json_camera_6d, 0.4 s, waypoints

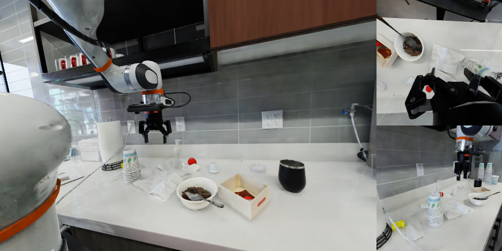R -148 83 571, 4 99 10, -97 1 24, 90. Camera 350, -8 -99 -11
{"arm": {"position": [-0.148, 0.083, 0.571], "rotation": [-0.241, 0.105, -0.965, -0.970, 0.012, 0.244], "gripper": 0.090}}

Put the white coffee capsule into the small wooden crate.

{"arm": {"position": [0.011, 0.109, 0.650], "rotation": [-0.201, 0.112, -0.973, -0.978, 0.041, 0.207], "gripper": 0.090}}
